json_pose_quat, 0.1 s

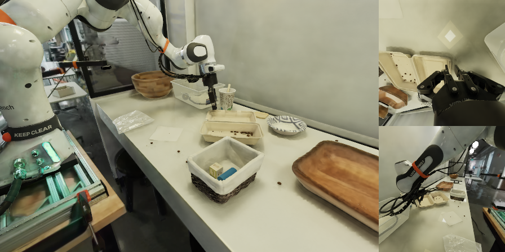R 705 -96 47, -8 -30 -95, 78 57 -24, 26. Camera 19 -688 405, 58 68 -46, 74 -67 -5
{"arm": {"position": [0.705, -0.096, 0.047], "rotation": [0.032, 0.435, 0.887, -0.153], "gripper": 0.026}}

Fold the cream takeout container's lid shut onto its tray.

{"arm": {"position": [0.708, -0.104, 0.037], "rotation": [0.022, 0.431, 0.883, -0.183], "gripper": 0.027}}
